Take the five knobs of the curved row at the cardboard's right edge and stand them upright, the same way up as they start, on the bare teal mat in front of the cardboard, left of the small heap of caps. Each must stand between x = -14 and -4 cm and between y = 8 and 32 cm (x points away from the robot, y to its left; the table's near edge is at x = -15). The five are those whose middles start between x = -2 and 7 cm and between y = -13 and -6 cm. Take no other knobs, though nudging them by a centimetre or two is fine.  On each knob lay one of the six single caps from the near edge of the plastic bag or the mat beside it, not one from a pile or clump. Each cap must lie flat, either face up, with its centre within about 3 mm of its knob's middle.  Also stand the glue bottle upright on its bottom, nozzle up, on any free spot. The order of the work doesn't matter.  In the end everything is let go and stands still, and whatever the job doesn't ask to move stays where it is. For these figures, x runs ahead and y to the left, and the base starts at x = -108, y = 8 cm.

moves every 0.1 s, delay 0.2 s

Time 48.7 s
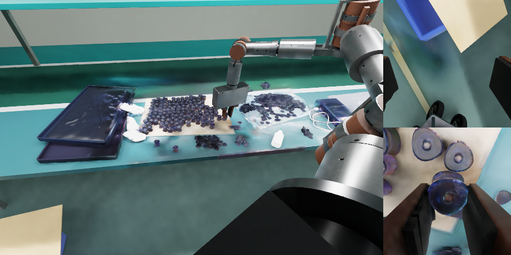C544 R533635414500600500594500535020e603546392 L333658265485597519524485596072e397638230 E465543

R423500469500503500500e429493511
R423502461500502500490e426493505
R426503454500502500490e425494498
R433504452500502500504e430496493
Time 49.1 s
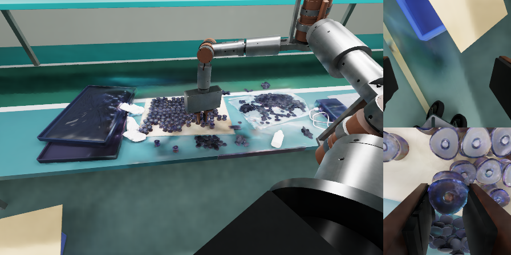C544 R501635401500600500595500530020e576543396 L332658265485597519524485596072e397638230 E465543

R445504454500501500500e440498490
R461503463500501500490e456499490
R477502477e473499492
R491501491500500500504e489500497
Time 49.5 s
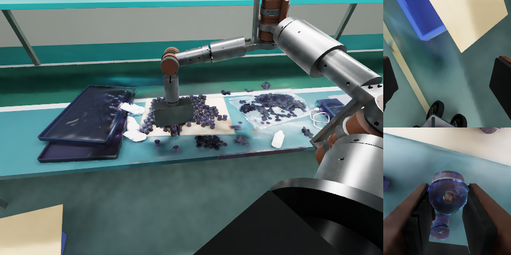C544 R477636382499600500596501527020e553542394 L332658265485597519524485596072e397638230 E465543

R499501498
R500500500500500500490
hold
R500500500500500500504
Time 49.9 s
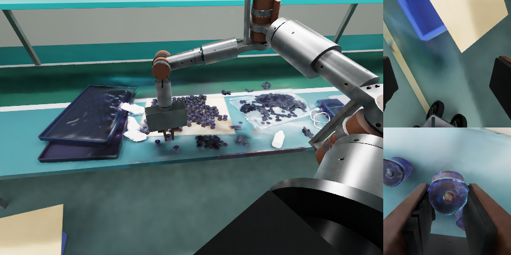C544 R475637380500600500596500527020e548542392 L333658265485597519524485596072e397638230 E465543

R500506500
R500512500500500500490
R501512500
R501511500500500499504
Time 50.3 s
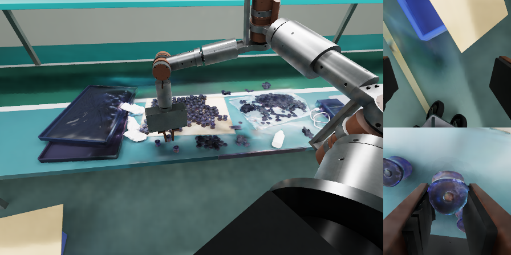C544 R475639380499600500596501526020e548543392 L333658265485597519524485596072e397638230 E465543

R500510500
R500507500500500500490
R500505500
R500504500500500500504
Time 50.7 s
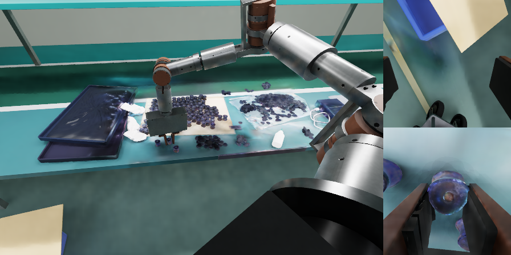C544 R475643380500600500596500526020e547545392 L333658265485597519524485596072e397638230 E465543

R500502500500500500514
R500501500500500500511
hold
hold
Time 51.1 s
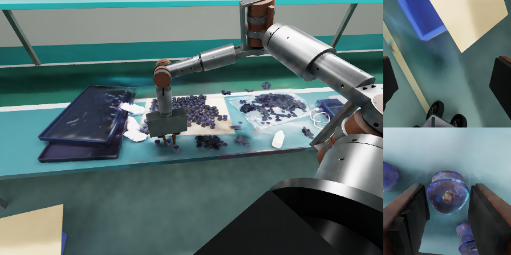C544 R475644380500600500596500526032e547545392 L333658265485597519524485596072e397638230 E465543

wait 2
R500494500
R500488500
R500486500
R500485500
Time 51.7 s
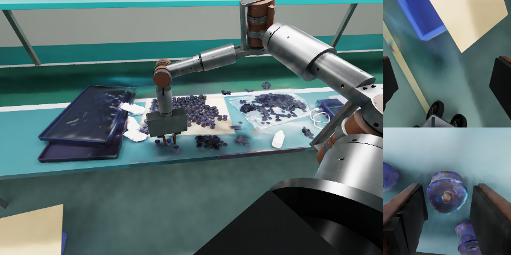C544 R475642380500600500596500527031e548545392 L333658265485597519524485596072e397638230 E465543

R499486500
R499491500
R499497500
hold
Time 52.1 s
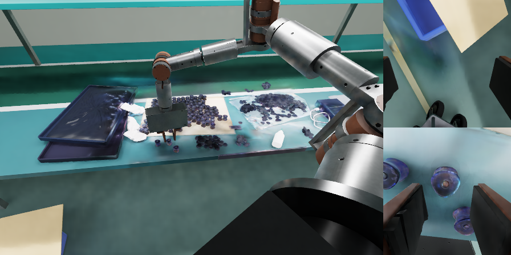C544 R476637380500600500596500526031e548542392 L333658265485597519524485596072e397638230 E465543

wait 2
R501500502e502500500
R505499506500497500500e506500502
R510499511500495500500e511501503
R514499517500493500500e516501505
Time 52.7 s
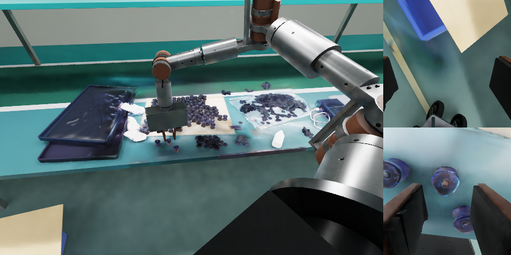C544 R476637381500600500596500529031e550542393 L333658265485597519524485596072e397638230 E465543

R518499521500491500500e521501505
R523500525500490500500e526502506
R528500527500489500500e530502506
R532499529500488500500e534502505
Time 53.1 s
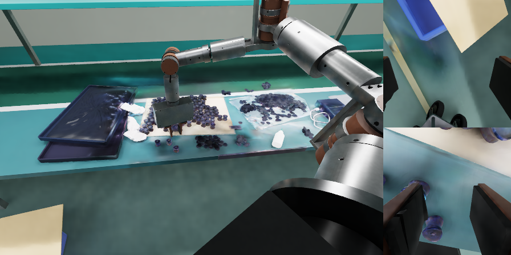C544 R484636390500600500591500542031e558542395 L333658265485597519524485596072e397638230 E465543

R534499529500486500500e536503504
R537500528500486500500e538503503
R540500528500486500500e540503501
R541500526500485500500e539504499
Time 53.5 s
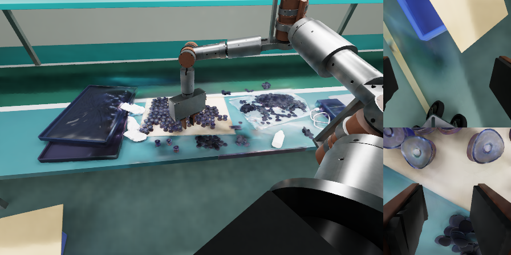C544 R498636402500600500580500561031e573543396 L333658265485597519524485596072e397638230 E465543

R542501525500486500500e540504498
R542501522500486500500e539504496
R542501519500486500500e538504494
R539502516500488500500e534503493
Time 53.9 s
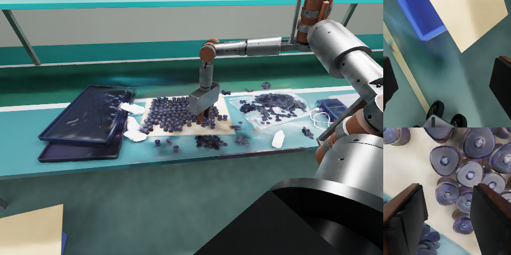C544 R516636413500600500563500578031e589545396 L333658265485597519524485596072e397638230 E465543

R537502514500489500500e532503493
R533501511500490500500e528503492
R529501509500491500500e524503493
R524501507500493500500e519503494
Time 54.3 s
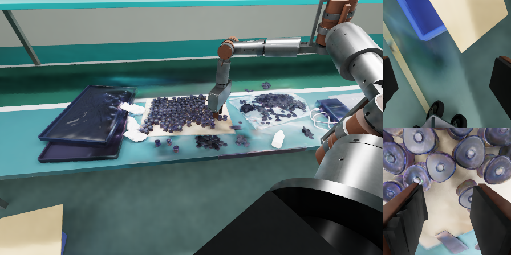C544 R532637419500600500547500588031e601546393 L333658265485597519524485596072e397638230 E465543

R517501504500495500500e514502495
R510501502e508501497
R504501501e503500499
hold
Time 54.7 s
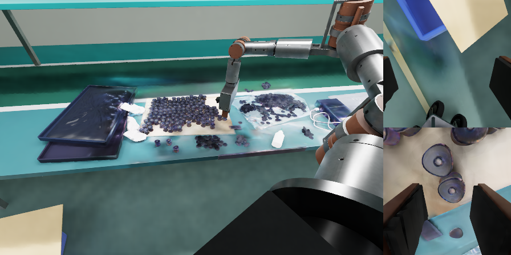C544 R539637421500600500540500592031e608547391 L333658265485597519524485596072e397638230 E465543

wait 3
R503503500
R506506499
R504509499
R501511500
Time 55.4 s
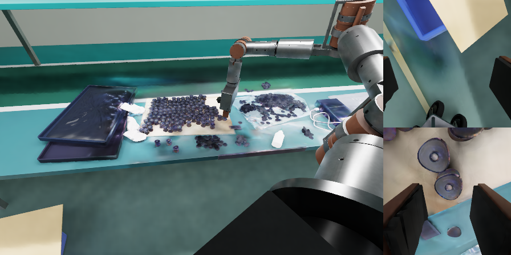C544 R540638421500600500540500592031e609547391 L333658265485597519524485596072e397638230 E465543

R500511499
R501509499
R501507500
R500504500
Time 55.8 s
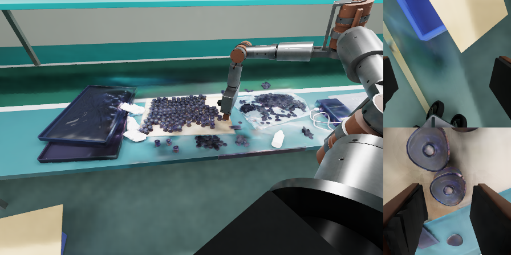C544 R541642420500600500540500592031e609548391 L333658265485597519524485596072e397638230 E465543

R500502500500500500482
R500501500500500500482
R500501500500500500493
R500500500500500500493
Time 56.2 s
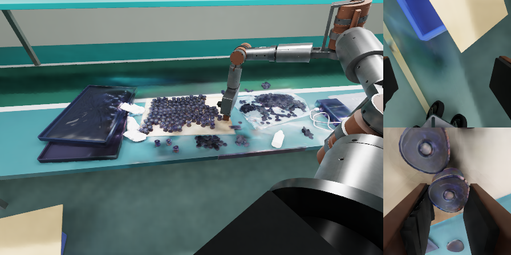C544 R541643420500600500540500592022e609549391 L333658265485597519524485596072e397638230 E465543

R500500500500500500492
R500494500
R500488500
R500487500
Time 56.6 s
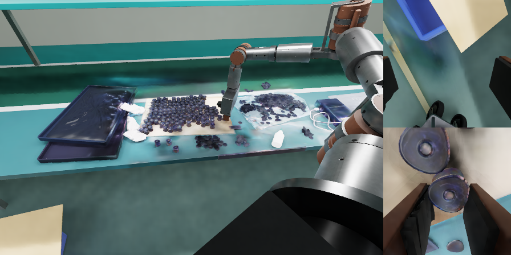C544 R541643420500600500540500592022e609548391 L333658265485597519524485596072e397638230 E465543

R500486500
R499485501
R499490501
R499496500
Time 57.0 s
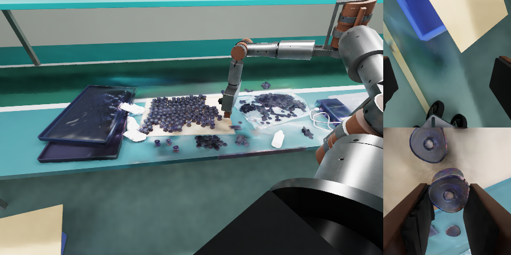C544 R541637421501600500540500592022e610547390 L333658265485597519524485596072e397638230 E465543

hold
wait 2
R495500499e496500502
R481500494e486498505
R465499486500502500490e473497509
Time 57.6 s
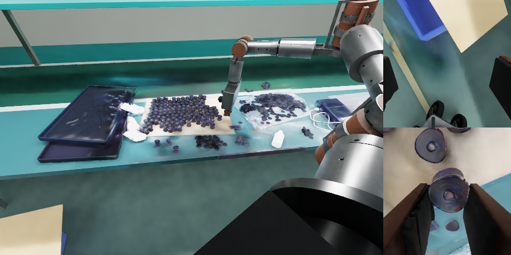C544 R541636421501600500540500592022e607547391 L333658265485597519524485596072e397638230 E465543

R451499478500503500490e461495512
R443500471500503500490e453495511
R437501463500503500490e446495510
R439502457500504500490e445495507
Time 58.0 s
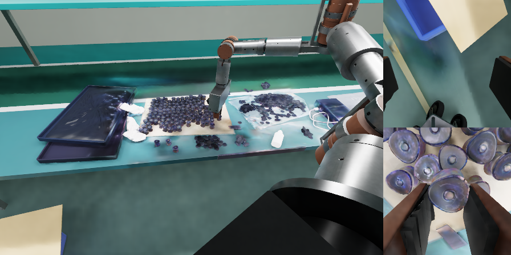C544 R521635412500600500545500589021e594545394 L333658265485597519524485596072e397638230 E465543

R444502453500504500490e445496503
R450503452500503500490e448497500
R460503457500502500490e455497497
R472502467500502500490e467498497
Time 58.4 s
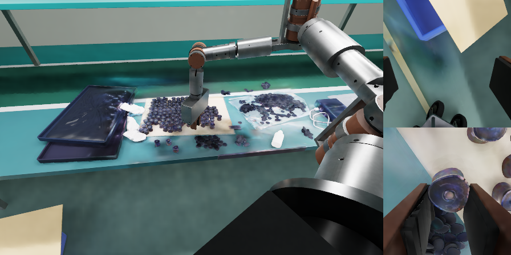C544 R497636393500600501551499586021e573543396 L332658265485597519524485596072e397638230 E465543

R483502479e479500497
R494501492e491500499
hold
hold
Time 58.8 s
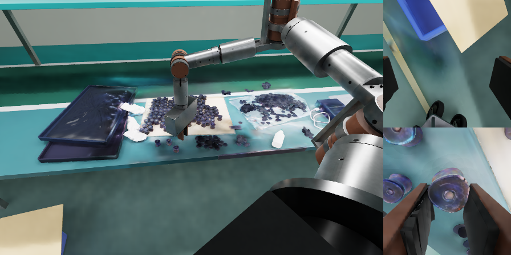C544 R489637383500600500552500585021e562543395 L333658265485597519524485596072e397638230 E465543

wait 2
R500506500
R500511500
R500513499
R500511500
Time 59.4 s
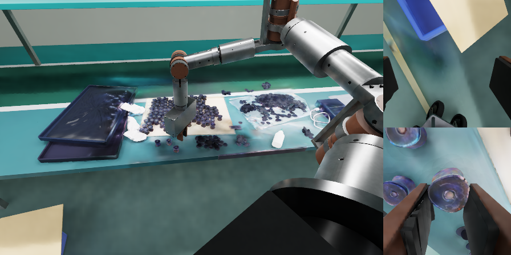C544 R488639383499600500552500585021e562543395 L333658265485597519524485596072e397638230 E465543

R501510500
R501507500
R500505500
R500504500
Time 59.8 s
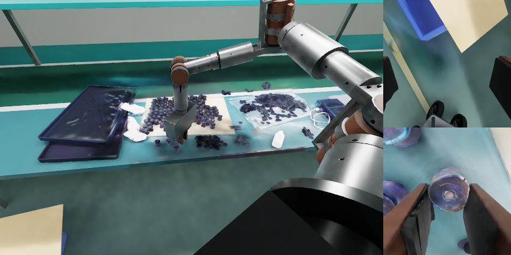C544 R489643383500600500552500585021e561545396 L333658265485597519524485596072e397638230 E465543

R500502500500500499514
R500501500500500499510
hold
hold
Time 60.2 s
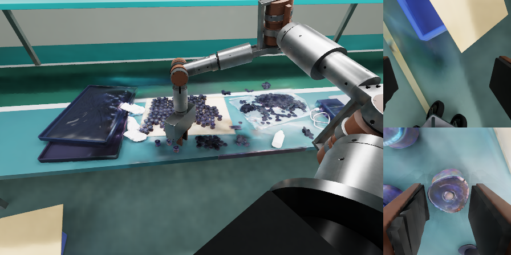C544 R488644383500600500553500585032e560546396 L333658265485597519524485596072e397638230 E465543

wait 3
R500494500
R500488500
R500485500
R500486500
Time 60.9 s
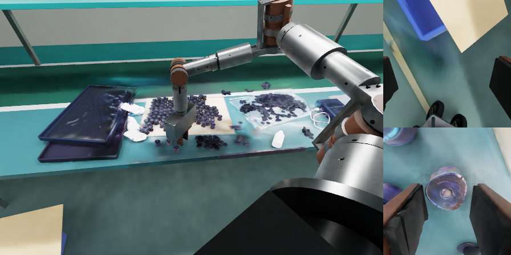C544 R489642383501600500553499585031e560545396 L333658265485597519524485596072e397638230 E465543

R499486500
R499491500
R499497501
hold
